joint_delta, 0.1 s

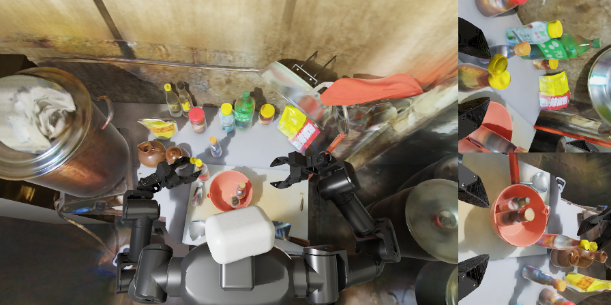R joints -14 -53 10 -131 -12 46 77, 367 -150 263, 3 69 -73, 100 -5 0, 69. L joints 11 24 11 -133 1 45 -63, 419 170 227, 50 -72 -47, -82 -57 -1, 56. Camera 66 9 1380, 34 1 -94, 0 -100 -1

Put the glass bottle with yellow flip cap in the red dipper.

R500500500500500500500501 L484494472516490497515493
